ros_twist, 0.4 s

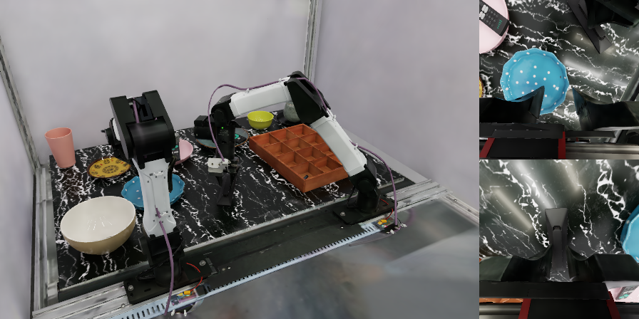R 271 34 38, -30 19 -94, 54 84 0, 28. L 298 226 82, 25 -66 -71, -93 -37 2, 61. Camera -633 421 705, 78 -37 -51, -44 -90 0

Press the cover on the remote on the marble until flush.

right_twist: {linear: {x: 0.004, y: 0.007, z: 0.043}, angular: {x: 0.09, y: -0.08, z: 0.00}}
right_gripper: {position: 0.028}
left_twist: {linear: {x: 0.000, y: 0.000, z: 0.000}, angular: {x: 0.00, y: 0.00, z: 0.00}}
left_gripper: {position: 0.062}
